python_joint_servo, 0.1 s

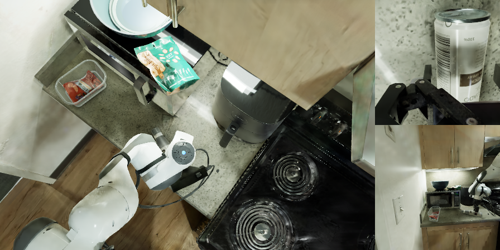R joints -25 36 -6 -111 22 143 -79, 533 -297 32, 6 15 -99, -52 85 10, 73. Camera 336 -369 1373, 25 1 -97, 7 -100 0
arm.servo_j([-0.439, 0.621, -0.109, -1.932, 0.390, 2.491, -1.375])
arm.gripper.move(0.073)

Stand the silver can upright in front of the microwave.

arm.servo_j([-0.246, 0.684, -0.251, -1.838, 0.181, 2.421, -1.119])
arm.gripper.move(0.072)
